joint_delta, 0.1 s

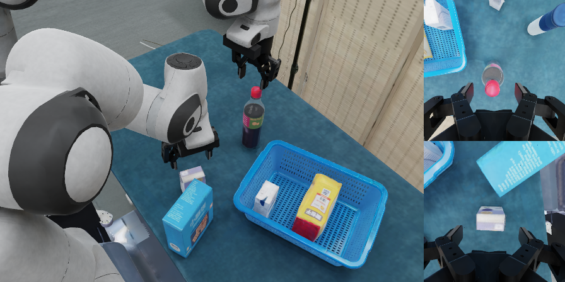R joints 6 -9 33 -150 8 143 89, 334 13 166, 0 0 -100, -98 21 0, 85. L joints 11 11 -30 -109 6 117 98, 570 73 291, 0 0 -100, -27 96 0, 62. Camera 60 -496 947, 35 53 -77, 83 -55 0

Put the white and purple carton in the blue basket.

R492541512509465529534500 L500501500500498502501501
